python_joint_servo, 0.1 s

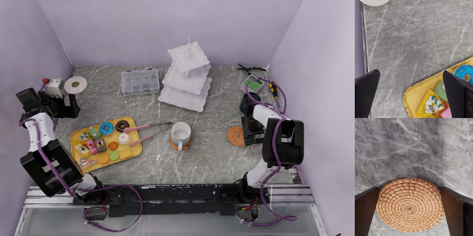R joints -5 95 54 -45 23 85, 276 -363 18, 2 -38 -92, -100 2 -3, 89. L joints 36 80 58 -23 33 28, 342 454 160, 80 -9 -59, -11 -99 1, 90. Camera -183 4 944, 52 -3 -86, -1 -100 2
right.servo_j([-0.096, 1.660, 0.940, -0.791, 0.394, 1.492])
right.gripper.move(0.089)
left.servo_j([0.627, 1.404, 1.021, -0.400, 0.571, 0.482])
left.gripper.move(0.090)

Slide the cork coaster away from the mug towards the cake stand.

right.servo_j([0.028, 1.715, 1.006, -0.923, 0.351, 1.708])
right.gripper.move(0.090)
